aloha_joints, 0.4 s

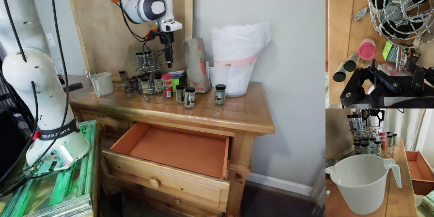R joints 13 4 10 -122 0 133 50, 536 226 166, 11 7 -99, 45 88 11, 80. Camera 216 -591 348, 26 85 -45, 94 -33 -9
[0.225, 0.072, 0.170, -2.134, 0.001, 2.314, 0.879, 0.91]

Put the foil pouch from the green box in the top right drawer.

[0.273, 0.261, 0.179, -1.886, -0.049, 2.236, 1.022, 0.92]
